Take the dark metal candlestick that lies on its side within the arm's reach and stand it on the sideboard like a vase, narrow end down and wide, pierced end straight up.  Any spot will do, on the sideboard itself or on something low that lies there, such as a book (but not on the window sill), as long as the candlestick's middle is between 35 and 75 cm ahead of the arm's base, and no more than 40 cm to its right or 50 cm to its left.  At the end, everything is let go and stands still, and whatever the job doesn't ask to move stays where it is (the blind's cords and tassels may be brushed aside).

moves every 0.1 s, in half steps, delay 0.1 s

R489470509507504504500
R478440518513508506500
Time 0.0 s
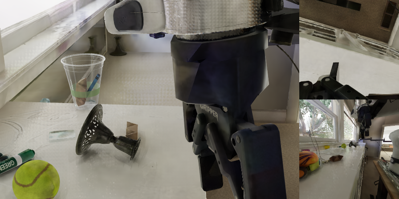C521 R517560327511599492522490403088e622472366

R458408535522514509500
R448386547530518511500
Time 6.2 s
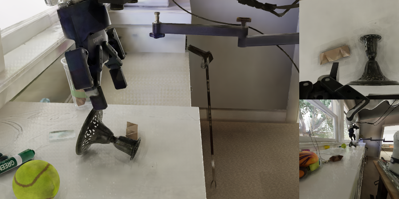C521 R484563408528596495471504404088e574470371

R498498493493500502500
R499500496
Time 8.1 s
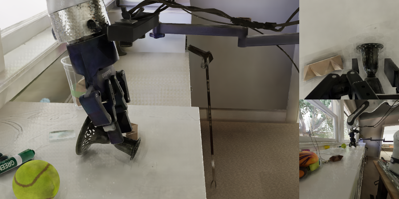C521 R488578405529595492472500404041e573471372

R507530496
R503520497500500506492
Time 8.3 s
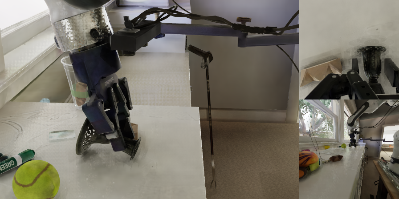C521 R489581404529595492472500404041e573471372

R501512498500500506492
R498508499501500504494
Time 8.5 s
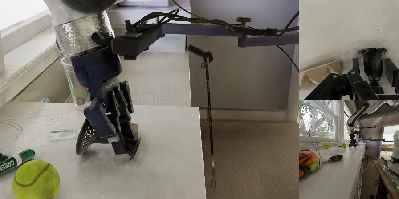C521 R489582404529595491472500404035e573471372

R498506499
R498506499
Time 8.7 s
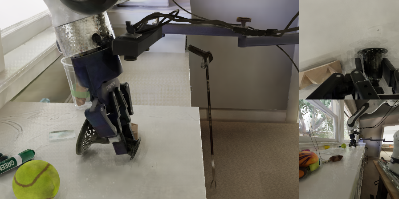C521 R489582404529595492472500404032e573471372

R500506500
R501502498
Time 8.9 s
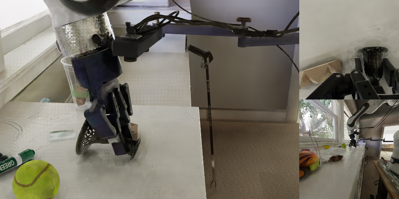C521 R489583404528596492472500404033e573471372

hold
R502496499
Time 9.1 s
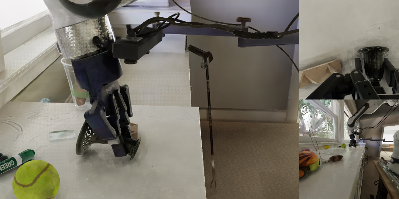C521 R489583404528596492472500404033e573471372

R502496499
R502496499501500502468
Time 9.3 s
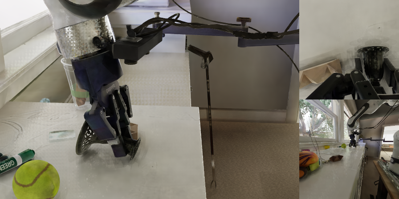C521 R489583404528596492472500404033e573471372

R502496499501500502468
R502496499499500502471
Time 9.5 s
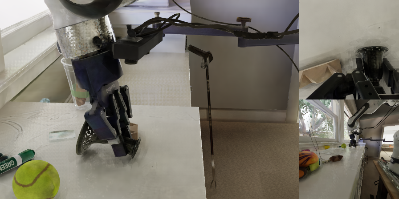C521 R489583404527596492472500404027e573471372

R502496499500500500477
R500498500500500500477
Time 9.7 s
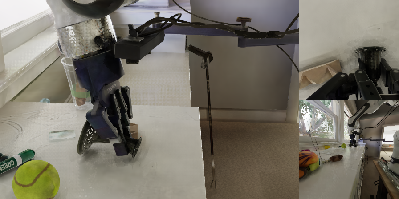C521 R489583404527596492472500404024e574471371

R500498500500500500477
hold
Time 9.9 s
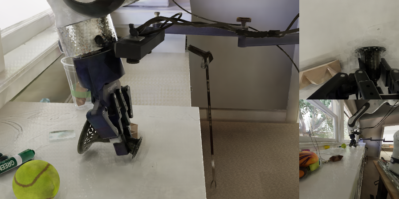C521 R489583404527596492472500404024e574471371

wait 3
R500486500
R500472500
R500442500
R502414501
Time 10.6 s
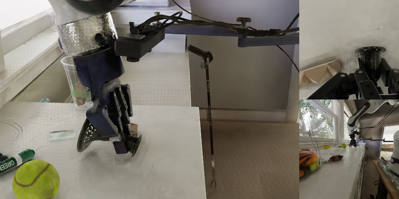C521 R489581404526596492472500404024e575470371

R502426501
R499448502
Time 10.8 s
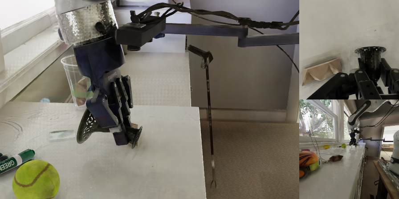C521 R489574404525596492472499404024e577470371

R501476502
R501494502
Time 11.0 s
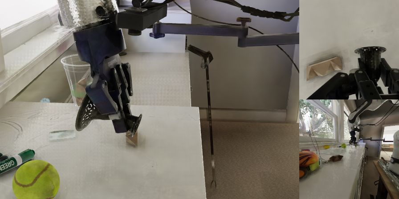C521 R489572404524597492472499404024e579469370

R501500502500500494490
hold
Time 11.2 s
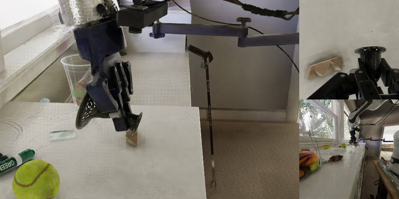C521 R489572404524597492472499404024e579469370

hold
R494500505
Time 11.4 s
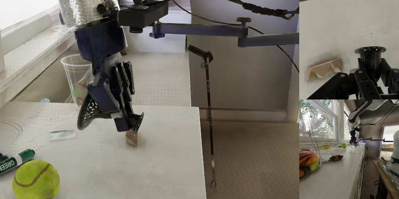C521 R490571404525596492472499404024e579469370

R493500504
R494502505
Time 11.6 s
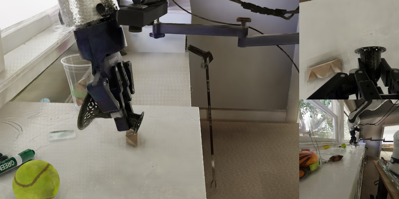C521 R490571404526596491472499404024e578469370

R497502503
hold
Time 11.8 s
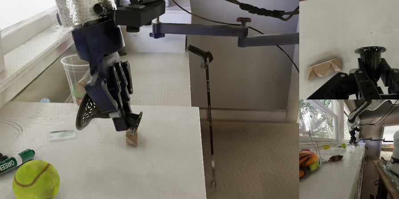C521 R489571404527596491472499404024e577470371

hold
hold
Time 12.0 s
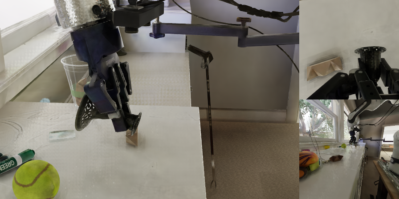C521 R489572404527596491472499404024e577470371

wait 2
R503488511503496509490
R504480522507492519490
R505470537508486534490
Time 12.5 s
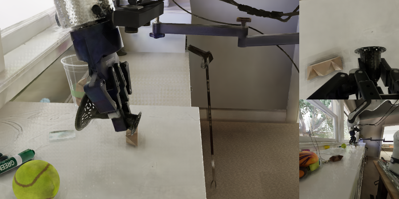C521 R489571405526596492472500404024e577470371

R513464548509482545490
R522464557509478551490
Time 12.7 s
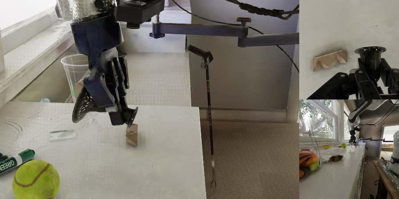C521 R487569408520598495475500403024e580469370

R529466561508478555490
R531474562506476554490
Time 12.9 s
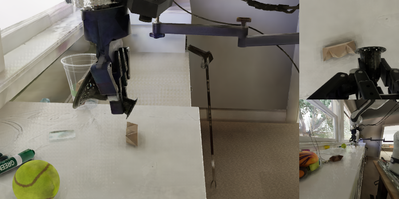C521 R487566413509600498480500402024e587468369

R531480562506476556490
R529488561504476556490
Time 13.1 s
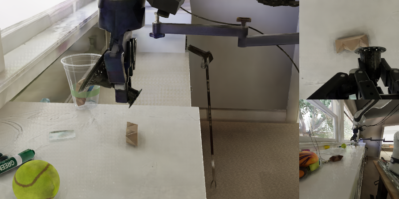C521 R489563420494600501487500401024e596468368

R524494558501476557490
R521500555499478558490
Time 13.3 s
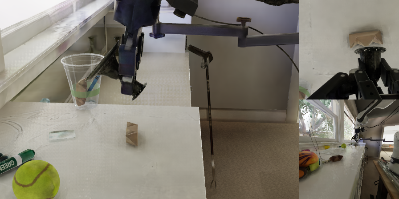C521 R490563426482598502492500400024e602468368

R519504554497478558490
R516508551495478557490
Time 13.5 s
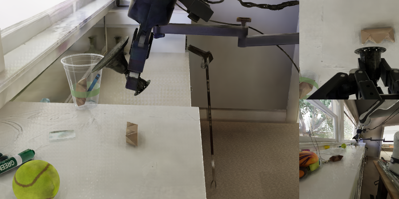C521 R492563432469595500497499400024e606468368

R513512548495478557490
R508518542495478557490
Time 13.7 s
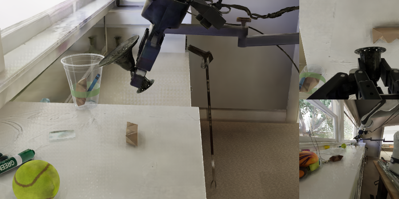C521 R493564438458591497503498400024e610469371

R507522540494478559490
R505530533493478558490
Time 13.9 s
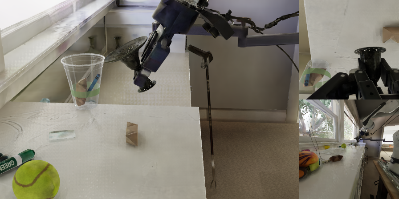C521 R494565441449586494507498400024e612470374

R503534530493480558490
R502540521491480556490
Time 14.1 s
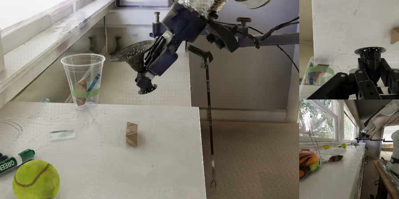C521 R495568446437577488515497401024e615472381

R498542514492482554490
R495528503493488542490
